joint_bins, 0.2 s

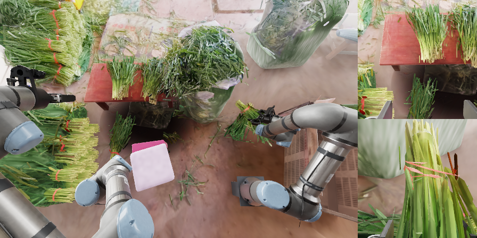R joints -110 -144 -120 15 136 -60, 531 -558 132, 47 59 -66, 76 -65 -3, 82. L joints -44 -53 -110 -85 69 42, 378 493 671, 50 1 -87, 0 -100 0, 88. Camera 71 9 1229, 36 0 -93, 1 -100 0

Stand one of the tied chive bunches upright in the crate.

130 157 126 101 105 152 124 128 128 128 128 128 128 255
